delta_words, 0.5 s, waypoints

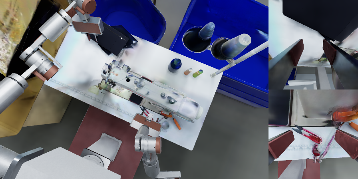R 88 1064 -16, 24 90 37, 91 -7 -42, 84. L -246 1025 440, 3 97 -24, 99 -6 -14, 40. Camera 1141, 0 99 13, 100 0 0

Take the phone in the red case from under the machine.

R left 77 down 4 away 89 tipaway 22 cw 14 tipleft 1 L left 16 near 107 tipnear 5 cw 38 tipright 7 open 38
